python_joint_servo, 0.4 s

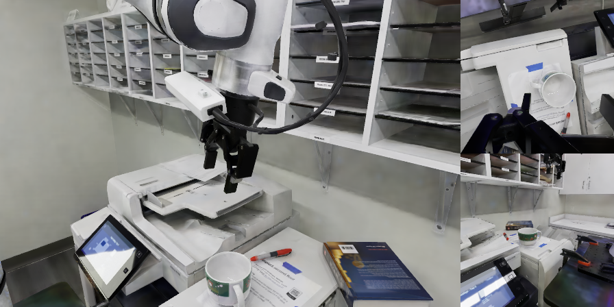R joints -5 -25 -15 -137 5 107 -5, 376 -102 374, -5 24 -97, 30 93 22, 77. Camera 7 -466 595, 70 64 -32, 67 -74 -1
arm.servo_j([-0.089, -0.434, -0.270, -2.400, 0.094, 1.875, -0.088])
arm.gripper.move(0.077)

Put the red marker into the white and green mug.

arm.servo_j([-0.048, -0.277, -0.223, -2.424, 0.136, 2.107, -0.012])
arm.gripper.move(0.071)
